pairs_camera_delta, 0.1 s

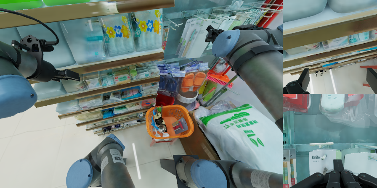R 356 -342 495, -25 -87 42, 97 -22 13, 1. L -341 -68 450, 0 8 100, 100 -2 1, 88. Camera 1617, -2 -55 -83

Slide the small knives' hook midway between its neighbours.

R: position x=-4 y=-24 z=+14 rotation rx=+0.1 ry=+0.0 rz=+0.0 grip=-1
